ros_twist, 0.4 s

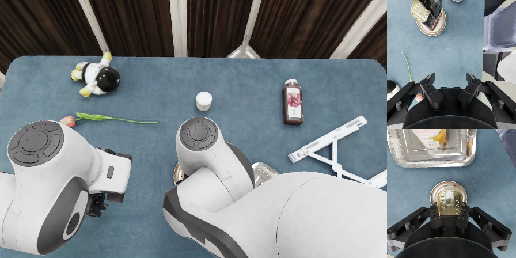R 409 4 76, 0 -1 -100, -81 58 -1, 51. L 333 215 183, 0 0 -100, -100 3 0, 85. Camera 236 2 843, 38 3 -93, 10 -99 1

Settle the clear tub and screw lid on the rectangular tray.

right_twist: {linear: {x: 0.002, y: -0.001, z: 0.000}, angular: {x: 0.00, y: -0.01, z: 0.00}}
right_gripper: {position: 0.085}
left_twist: {linear: {x: 0.001, y: 0.000, z: 0.000}, angular: {x: 0.00, y: 0.00, z: 0.00}}
left_gripper: {position: 0.085}
